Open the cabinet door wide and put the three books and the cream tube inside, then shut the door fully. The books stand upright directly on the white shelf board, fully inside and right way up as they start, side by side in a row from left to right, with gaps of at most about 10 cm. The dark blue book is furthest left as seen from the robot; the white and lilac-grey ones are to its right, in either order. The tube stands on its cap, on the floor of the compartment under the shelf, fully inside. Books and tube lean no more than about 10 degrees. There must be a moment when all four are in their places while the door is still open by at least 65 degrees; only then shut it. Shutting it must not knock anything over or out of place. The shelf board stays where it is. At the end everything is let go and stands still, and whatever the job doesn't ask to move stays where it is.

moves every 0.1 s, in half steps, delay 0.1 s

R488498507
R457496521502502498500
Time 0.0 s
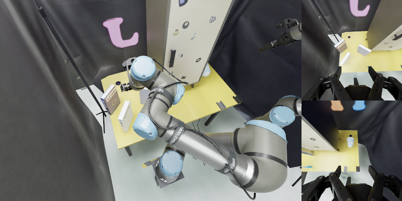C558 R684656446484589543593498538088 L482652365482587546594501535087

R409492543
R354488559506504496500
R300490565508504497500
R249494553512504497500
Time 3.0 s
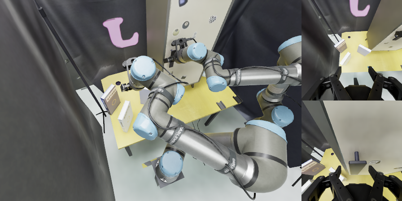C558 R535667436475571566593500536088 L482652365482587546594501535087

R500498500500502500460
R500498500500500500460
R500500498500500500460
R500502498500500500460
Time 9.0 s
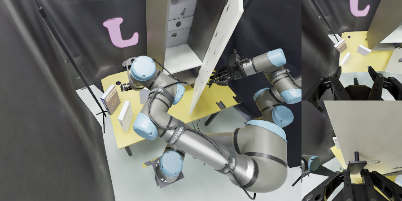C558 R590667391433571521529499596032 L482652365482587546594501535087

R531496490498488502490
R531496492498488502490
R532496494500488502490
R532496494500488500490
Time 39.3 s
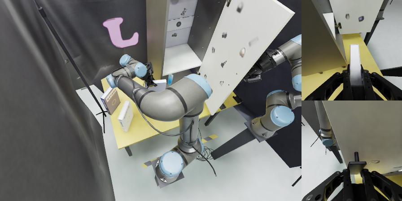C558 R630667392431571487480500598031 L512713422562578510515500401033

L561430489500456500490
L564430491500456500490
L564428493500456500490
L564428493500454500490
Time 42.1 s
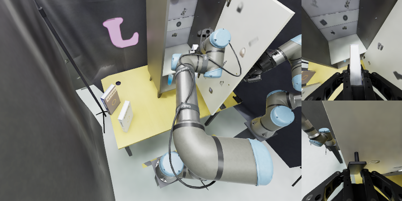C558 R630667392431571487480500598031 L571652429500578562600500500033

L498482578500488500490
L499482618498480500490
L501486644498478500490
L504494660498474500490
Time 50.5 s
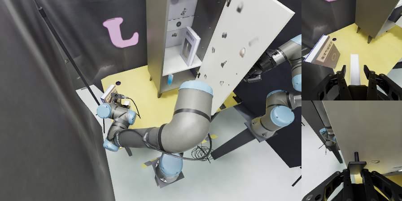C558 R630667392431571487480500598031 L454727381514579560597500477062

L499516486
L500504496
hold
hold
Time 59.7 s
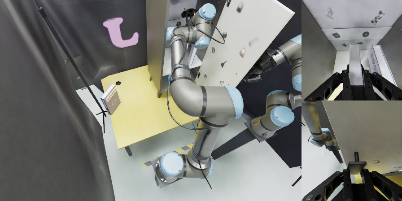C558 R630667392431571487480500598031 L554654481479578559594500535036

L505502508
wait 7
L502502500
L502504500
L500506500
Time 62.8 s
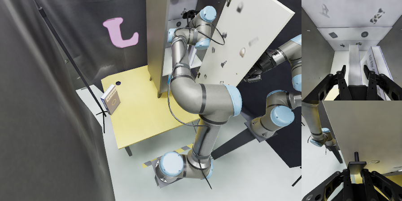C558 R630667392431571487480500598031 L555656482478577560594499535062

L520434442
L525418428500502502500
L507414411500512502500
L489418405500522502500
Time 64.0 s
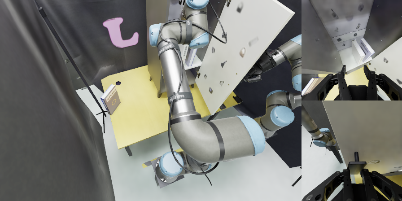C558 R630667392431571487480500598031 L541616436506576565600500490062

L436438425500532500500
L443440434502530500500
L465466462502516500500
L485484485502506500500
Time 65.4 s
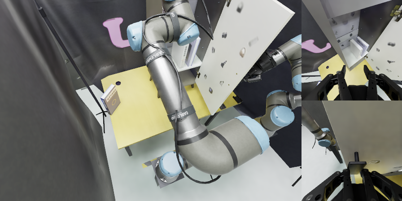C558 R630667392431571487480500598031 L530606424518576563596500473062

L398588558494504504500
L343638576492508505500
L295682577490510505500
L355630549492506503500
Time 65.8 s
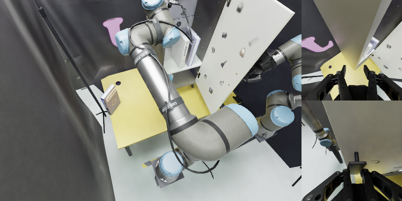C558 R630667392431571487480500598031 L506627436518579559595502469062

L336652534494506500500
L305686519496508500500
L324668513496508500500
L325676491496508500500
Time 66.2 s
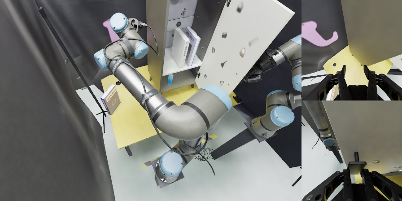C558 R630667392431571487480500598031 L477654441520581556594501465062

L317696466498510498500
L333676464500508498500
L354670447502506496500
L360676430504506498500
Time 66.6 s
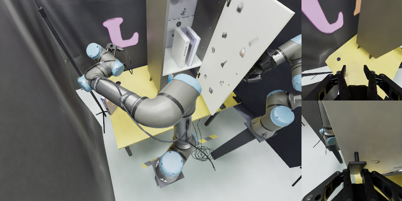C558 R630667392431571487480500598031 L447685436523581554592501460062

L375658435
L405636433504504498500
L419622432506502498500
L408644417506504498500
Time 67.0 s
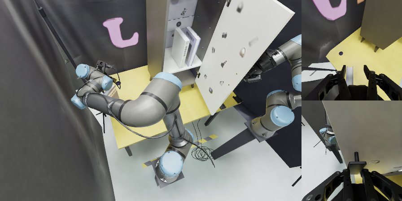C558 R630667392431571487480500598031 L427711424525579555591500458062

L448588446
L480540475
L498510494
hold
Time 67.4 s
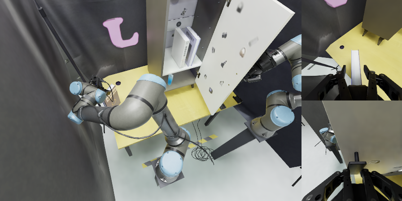C558 R630667392431571487480500598031 L418726415527578556590501457062

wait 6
L500506500
L500510500
L502514500
L502514502
L502516502
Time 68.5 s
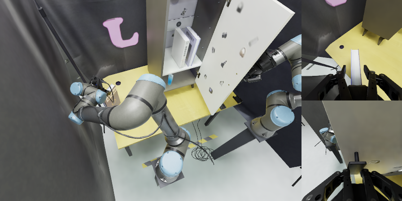C558 R630667392431571487480500598031 L418728415527578556590500457062

L500514502502500498500
L500512500
L500510500
L500512498
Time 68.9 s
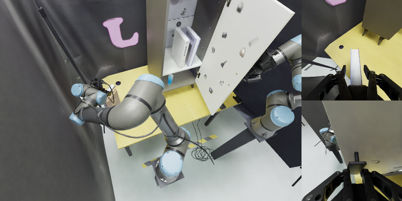C558 R630667392431571487480500598031 L418730416528577557590500456062

L500510500
L500510500
L500508500
L500508500
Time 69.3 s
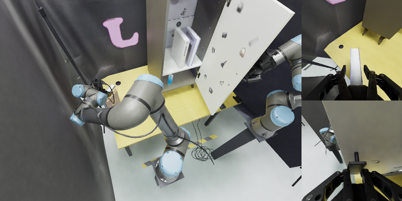C558 R630667392431571487480500598031 L419732416528577557590500457062

L500506500
L500506500
L500506500
L500506500
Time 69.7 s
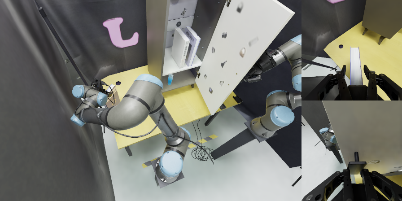C558 R630667392431571487480500598031 L419733416528577557590500457062

L500504500
L500504500
L500506500
L500506500
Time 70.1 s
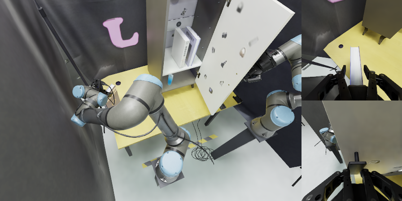C558 R630667392431571487480500598031 L419734416528577557590500457062

L500506500
L500506500
L500504500
hold
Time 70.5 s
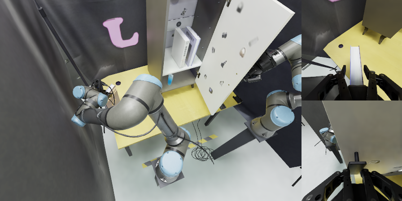C558 R630667392431571487480500598031 L419735416528577557590500457062

hold
hold
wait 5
L500500500500500500460
L500500500500500500460
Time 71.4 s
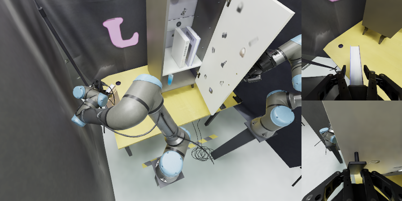C558 R630667392431571487480500598031 L419735416528577557590500457062

L500500500500500500460
L500498500500500500460
L500498500500500500466
L500498500500500500466
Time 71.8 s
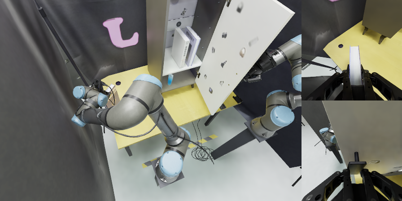C558 R630667392431571487480500598031 L419735416528577557590500457034

L500474500500500500466
L500450500
L524416496500496502490
L548404492500492502490
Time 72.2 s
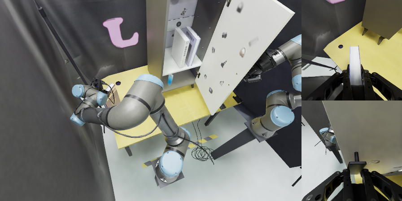C558 R630667392431571487480500598031 L419728416528578557590499457034

L581406484500486502490
L595418481502482500490
L607426478502480500490
L607424480502480500490
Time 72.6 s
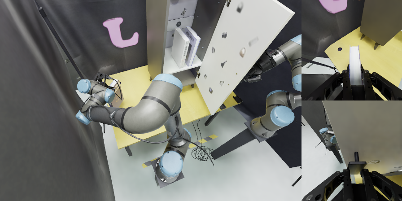C558 R630667392431571487480500598031 L436713412522577559594499466034

L607424482500482502490
L607426484500480502490
L607428486500480502490
L607428488500480500490
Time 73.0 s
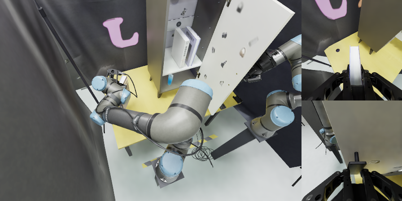C558 R630667392431571487480500598031 L453702409515578561597500477034

L608426490500482500490
L608426494500482500490
L610428496502482502490
L608428498502480502490
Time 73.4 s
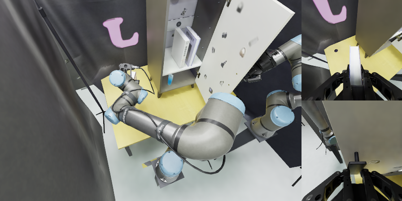C558 R630667392431571487480500598031 L474687408507578562599500490034

L608428500502480502490
L608426502500480500490
L609428504500482500490
L609426506500482500490
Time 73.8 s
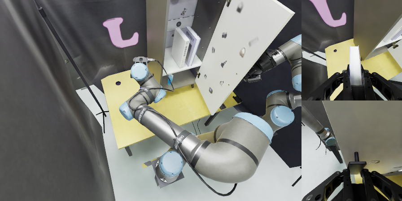C558 R630667392431571487480500598031 L492677408500578563600500501034

L607426510500482500490
L607424514502480502490
L607424516502480502490
L608424518502480502490
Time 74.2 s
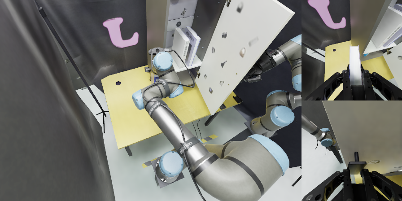C558 R630667392431571487480500598031 L511664409492578562599500513034

L606424522500482500490
L606428526500482500490
L604428528500482500490
L606428528502480500490
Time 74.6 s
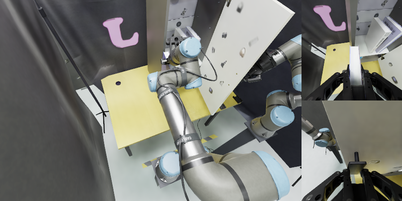C558 R630667392431571487480500598031 L533649414484578561597501525034

L594432527502482500490
L586440524502484500490
L547464517500492500490
L523484508
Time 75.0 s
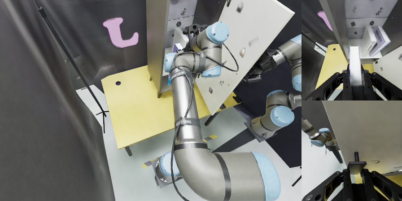C558 R630667392431571487480500598031 L548639418478578559594500535034

hold
hold
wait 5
L496498524
L484500587
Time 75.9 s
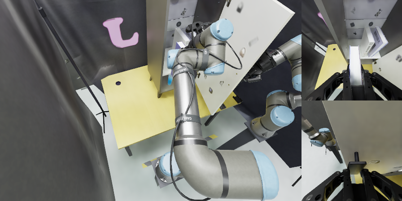C558 R630667392431571487480500598031 L548639419478578559594500535034

L467510669
L449532732
L438556747
L438568719
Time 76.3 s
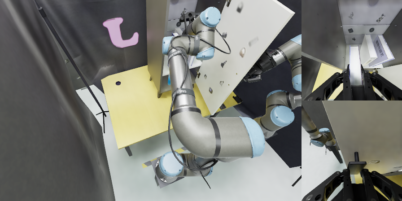C558 R630667392431571487480500598031 L542641449478577559594500535034

L453558648
L477532570
L493510517
hold
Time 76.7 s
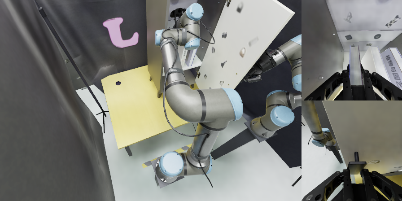C558 R630667392431571487480500598031 L535650473478578559594500535034

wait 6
L500500500
L500502500
L500504500
L500506500
L500508498
L500508498
L500508498
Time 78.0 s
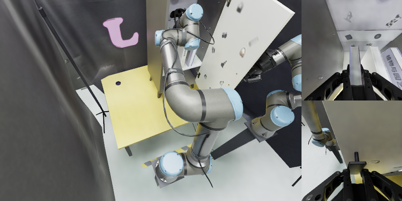C558 R630667392431571487480500598031 L535651473478578559594500535034

L500508500
L500508500
L500506500
L500508500498500500490
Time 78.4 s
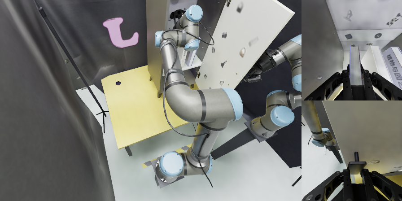C558 R630667392431571487480500598031 L535652473478578559594500535034

L500508500
L502510498
L500512500
L500514500
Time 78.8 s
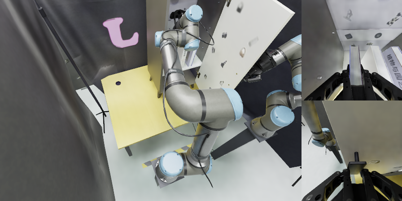C558 R630667392431571487480500598031 L535652473478578559594500535034

L500500500
L500500500500500500490
hold
hold
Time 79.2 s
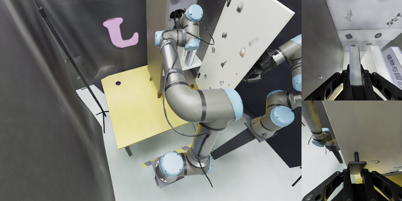C558 R630667392431571487480500598031 L535652473478577559594500535034

hold
hold
L500502500500500500528
L500500500500500500528
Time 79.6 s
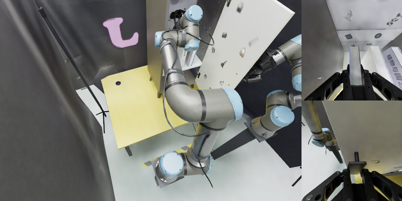C558 R630667392431571487480500598031 L535652473478577559594500535034

L500500500500500500528
L500500500500500500522
L505486486500500500509
L510468471
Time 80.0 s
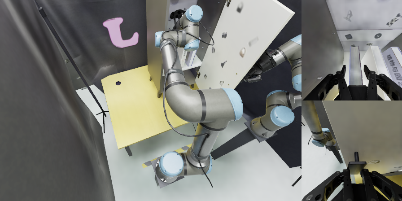C558 R630667392431571487480500598031 L535651473478577559594500535062

L520440446
L525426436
L524416418
L520418412
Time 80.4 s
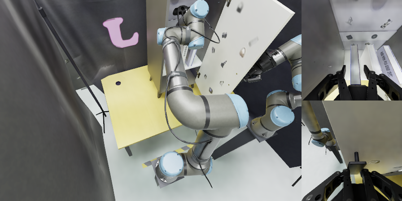C558 R630667392431571487480500598031 L538639462478577559594500535062

L509426403
L503432402502502500500
L489434401
L483432401
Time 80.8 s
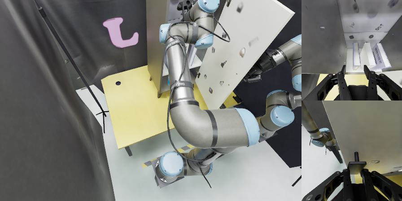C558 R630667392431571487480500598031 L539626444478577561594500534062

L469432406500502502500
L461434409
L448434416502502502500
L440434420
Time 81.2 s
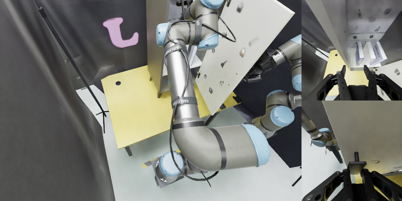C558 R630667392431571487480500598031 L533615430478576561594500533062

L431432429
L425434433
L428438445502502500500
L432446453
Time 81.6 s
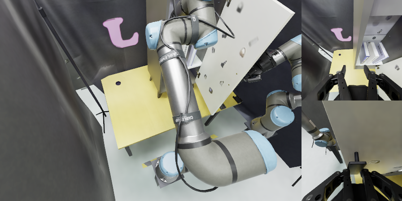C558 R630667392431571487480500598031 L521603417478576562594500533062

L460468475
L483486489
hold
hold
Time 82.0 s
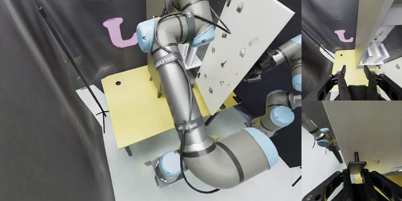C558 R630667392431571487480500598031 L514597412479575563595500532062

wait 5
R488498497498502500490
R475498494498508500490
R465498493500512500490
R465498493502512500490
